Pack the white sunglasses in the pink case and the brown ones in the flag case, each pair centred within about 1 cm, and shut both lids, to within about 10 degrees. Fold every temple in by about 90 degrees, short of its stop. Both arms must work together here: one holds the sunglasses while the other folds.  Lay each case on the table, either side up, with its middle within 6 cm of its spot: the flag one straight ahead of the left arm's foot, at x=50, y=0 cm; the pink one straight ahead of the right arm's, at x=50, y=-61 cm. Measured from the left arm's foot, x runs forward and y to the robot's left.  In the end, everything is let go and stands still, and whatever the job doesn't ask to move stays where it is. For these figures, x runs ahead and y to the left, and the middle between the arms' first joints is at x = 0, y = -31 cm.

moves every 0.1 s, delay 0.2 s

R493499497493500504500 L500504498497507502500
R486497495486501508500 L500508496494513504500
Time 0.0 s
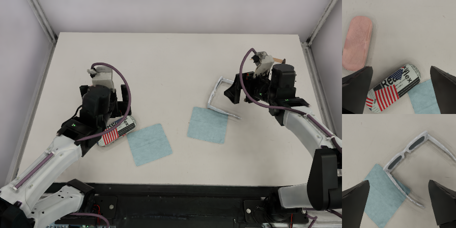C560 R552701391451547573587528540086 L450695376504547588600496497085

R480495493480501512500 L500511494491519506500
R474489494478501515500 L500511493490522507500
R471486492477501517500 L503510492490525507500
R470488489475501518500 L506508492490527507500
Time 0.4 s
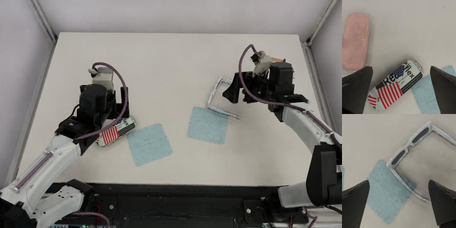C560 R550702390450554568586537534086 L449698375511553584599498489085

R470489487474501518500 L507504493491528507500
R470489487473500518500 L507500495493529506500
R469488486473500518500 L507499495493529506500
R469486486473500519500 L506500495493529506500
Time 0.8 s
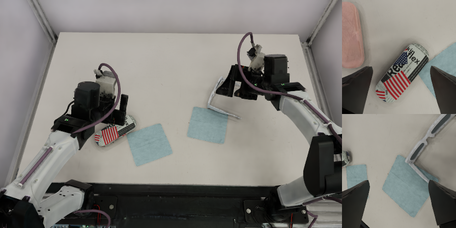C560 R543700389444560557581555522086 L448704372523565573595501469085

R469486486474500519500 L506501494492529506500
R470485486475500518500 L505501494493527505500
R476486489481500514500 L504498495495521503500
R478485490483500513500 L504497495497519503500
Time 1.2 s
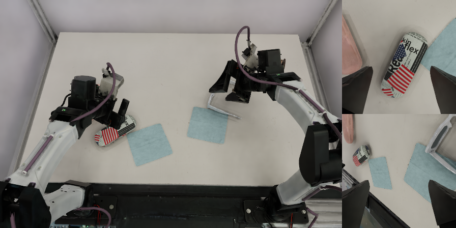C560 R536699386435563543572570506086 L448707370534573559585502447085

R481485491485500512500 L504495496498517502500
R481485493487500511500 L503495498498516502500
R482485494488499511500 L502495499497514501500
R485486495491499509500 L502494500499511501500
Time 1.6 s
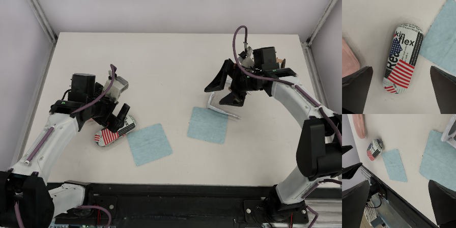C560 R532699384430563535565576494086 L449709368540578549576501435085

R488486497494498507500 L502495499498513501500
R491487498497498505500 L502496498497515501500
R492487498498498504500 L502497499496516502500
R492488498499498504500 L502496500497513501500
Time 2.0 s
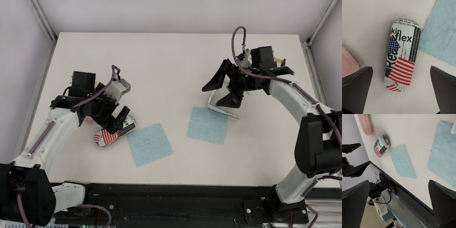C560 R529698383427562530560578485086 L448710367542581541569501428085

R493489498499498504500 L502494499499509499500
R494490499500498503500 L502492500500506498500
R496493499 L503490501501504498500
R498497499 L503490502501503498500
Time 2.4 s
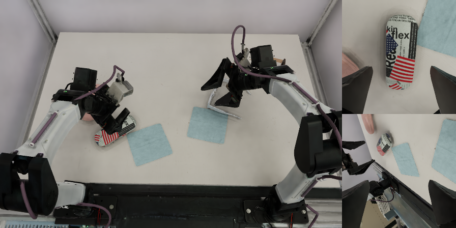C560 R528696383426561528559579484086 L448712367543584532561499421085

L503490503502502497500
L503491503502502498500
L502495501
L501497500
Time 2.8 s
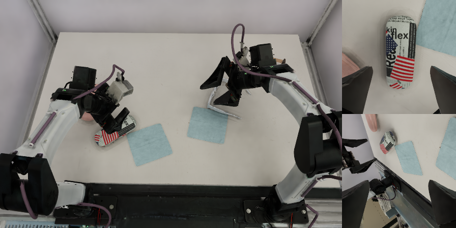C560 R527694382424559527558580485086 L448711367545584532559499420085

hold
hold
hold
hold
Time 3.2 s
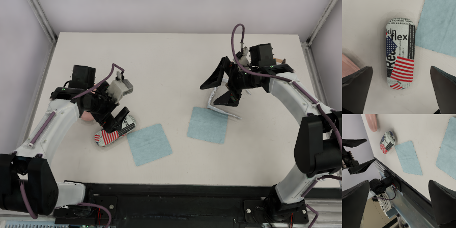C560 R527694382424559527558580485086 L449709367546583532558499419085

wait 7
L496510499
L493519497
L491528496
L490535493
L494527495
L498523499
L501520502
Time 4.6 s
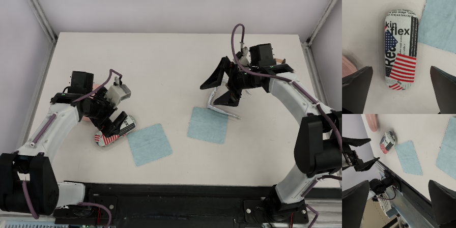C560 R527694382424559527558580485086 L446716365545584531560498420085

L501522501
L501519499
L501519499
L501519499
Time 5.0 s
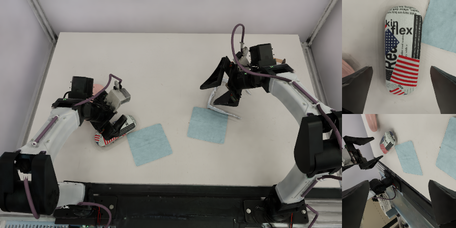C560 R527694382424559527558580485086 L446720365545583533559500420085

L501521497
L501522496
L501521496
L501519497
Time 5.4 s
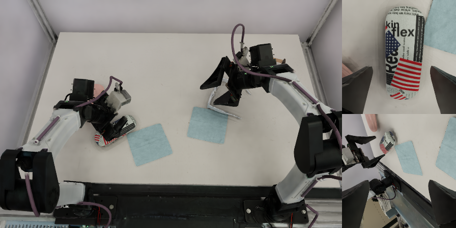C560 R527694382424559527558580485086 L446722366545583534559500419085

L501516497
L501513496
L501512496
L500512495
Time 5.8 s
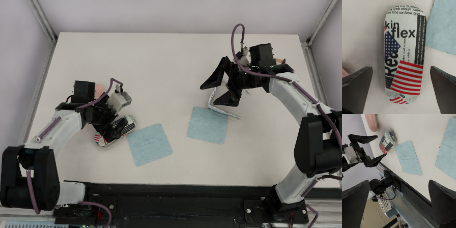C560 R527695382424560527558580485086 L446725366545583534559500419085

L500511495
L500506497
L500502499
hold
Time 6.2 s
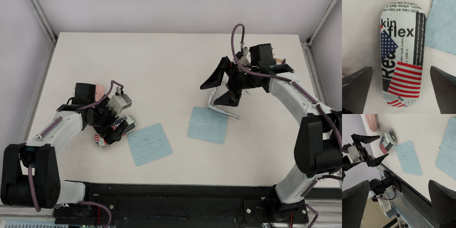C560 R527695382424560527558580485086 L446727365546583532559499419085

hold
hold
hold
R499501502498500502500 L500500499499500500492
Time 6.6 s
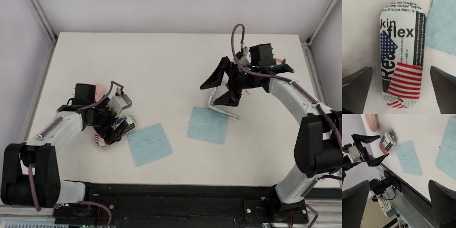C560 R527695382424560527558580485086 L446728365546583532558499419085

R498502504495500503500 L500500499499500500492
R497502506493500505500 L500500499499500500484
R496499507492500506500 L500500499499500500484
R495492508492500508500 L500500499499500500484
R494488507493500509500 L500500499499500500484
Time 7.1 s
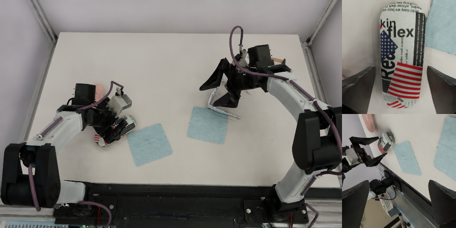C560 R527698383425561525558579480086 L446728365546583532558499419071

R494487504492500509500 L500494499499500500484
R494488502491500509500 L500488499500500500484
R495488502491500509500 L504474500506503497492
R495487502491500509500 L508461501512506495492
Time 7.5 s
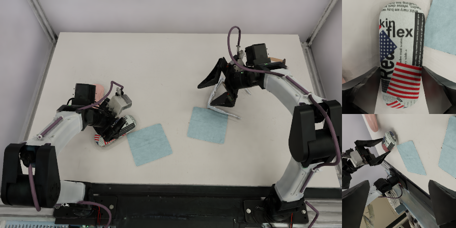C560 R525699385422559521554580475086 L446728365546583532558499419058

R495487501490499509500 L512449505520510492492
R495487500490500509500 L516443508524512491490
R495486498490500509500 L520447508525514490490
R495486495490500509500 L523452507524514490490
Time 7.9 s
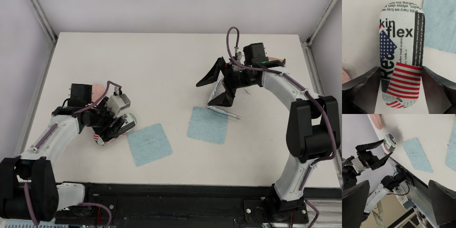C560 R523699386419556517550581468086 L447720364551578536555503416058

R495485494489500509500 L530459508525515490490
R494486494489500510500 L536464509526515490490
R494486494489500510500 L544471509527515490490
R494486493489499510500 L549472509527515489490
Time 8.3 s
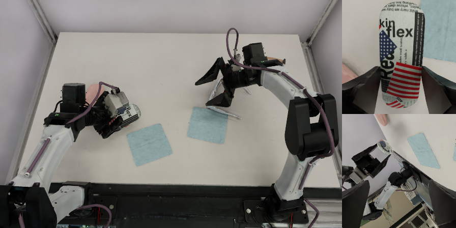C560 R522698385417554514546581462086 L451710365560567544547514413058

R494486493489499509500 L550470512528514488490
R494488492489499509500 L549466514529512487490
R494487491488500509500 L549463515530511486490
R493487490488500509500 L549461515530511486490
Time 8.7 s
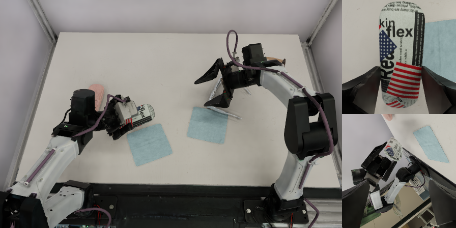C560 R521696385414550510540579454086 L464707365573552545534530411058

R493488489488499510500 L548460515530510486490
R492489488488499510500 L547460515530510485490
R492489488489498509500 L544460514530509485490
R493489489490498509500 L539459513528507485490
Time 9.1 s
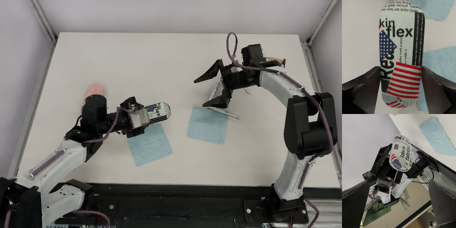C560 R520694384412546507535577446086 L478704367583536542524545414058

R494489490492498508500 L533458511526505486490
R495491491494498507500 L523459509521503488490
R496492491494499506500 L519462508519502489490
R496491492495498506500 L516467507517501490490
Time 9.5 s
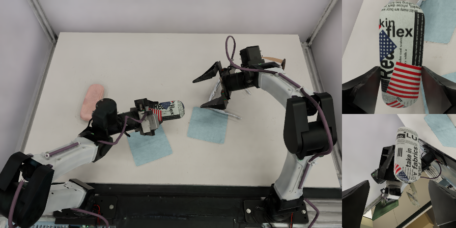C560 R518693382410543505532574441086 L488702368589524538520556420058

R496491492495498506500 L516471505515502491490
R496490492496498506500 L515473504514502492490
R497490493497498506500 L513473504514501492490
R497491492497498506500 L514472503514501492490
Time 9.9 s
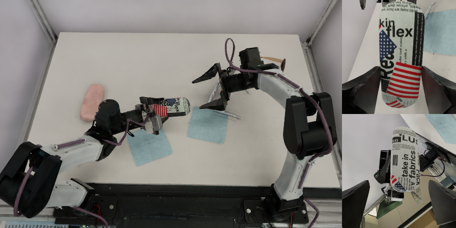C560 R518693382409541503530572438086 L493699370592515537520563425058

R497490492497498505500 L514473502513502492490
R497490492497498505500 L513473502513501493490
R498490493498498505500 L509473503512500493490
R498490493498498505500 L507474502510500494490
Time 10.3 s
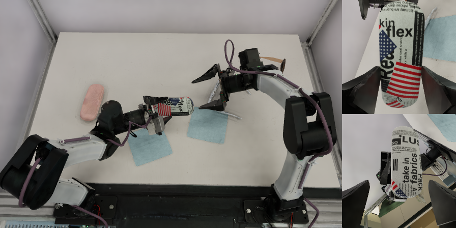C560 R517693381408540503529571436086 L496698370593511535520566428058

R499490493499498505500 L505474503509499494490
R499490493499498504500 L504476503508499494490
R499491494499498504500 L505477503508499494490
R499491496500499503500 L504477503508499495490
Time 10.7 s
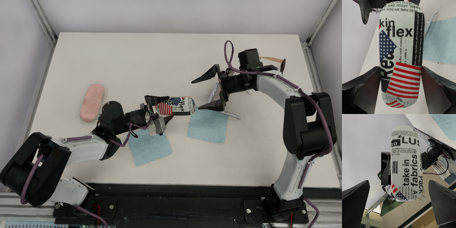C560 R517693381408538502528571435086 L497697370594509534519568429058

R500493496 L504479503507499495490
R500494498 L503483503505499496490
R500495499 L501486504504498497490
R500497501 L500490504503498498490
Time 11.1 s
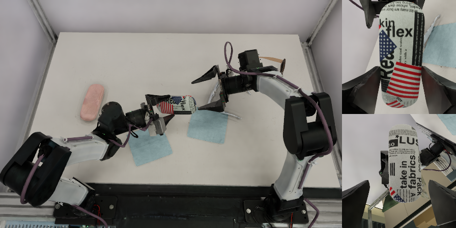C560 R517692380407536500527570434086 L498694370594505534520570432058

L500493503
L500496502
hold
hold
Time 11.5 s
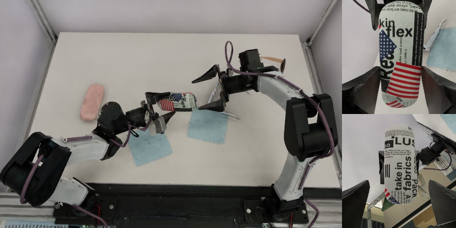C560 R517691379406535500526571435086 L499692371594502535523572434058

hold
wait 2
R490504500
R482506499501500500500
R477508499502501500500
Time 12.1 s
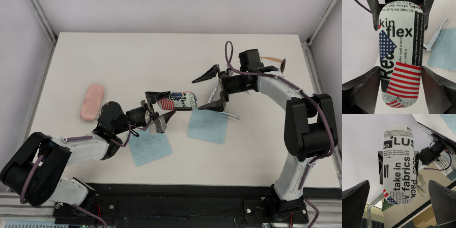C560 R517691379406535501526571435086 L499691371593502535523572434058

R478510500
R486508504501504499500
R492503505502504499500 L500502500
R495501502502504499500
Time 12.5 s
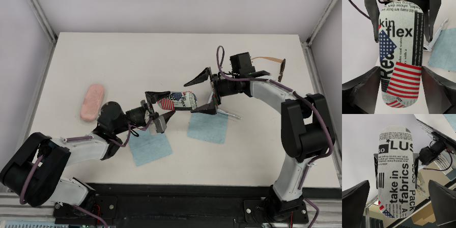C560 R510692377406534498527572436086 L499691371593502535524572435058

R495500499501503498500
R494498497501503498500
R494498497501503498500
R495499497501503498500
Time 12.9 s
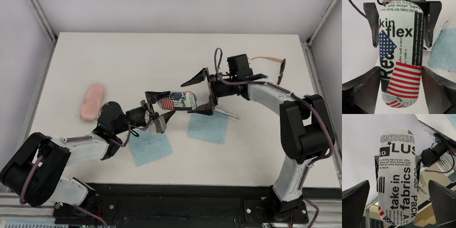C560 R507692377406533499526572436086 L499691371593502535524572435058

R497501498501503498500
R499503501501503498500
R500504502501503498500
R501505503500503498500
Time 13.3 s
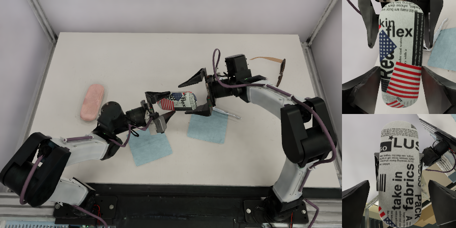C560 R505690375405533499526573436086 L499691371593502535523572434058

R501505503500503498500
R501505503501502498500
R501504502501502498500
R501502502
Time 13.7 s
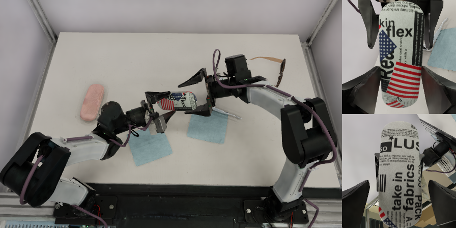C560 R505690375406533500525573436086 L499691371593502535523572434058

hold
hold
hold
hold
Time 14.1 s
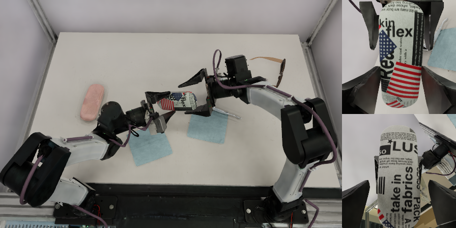C560 R506691376406534502525572436086 L499691371593502535523572434058

R500500500500500500492
R500500500500500500492
R501500500500500500484
R501500500500500500484
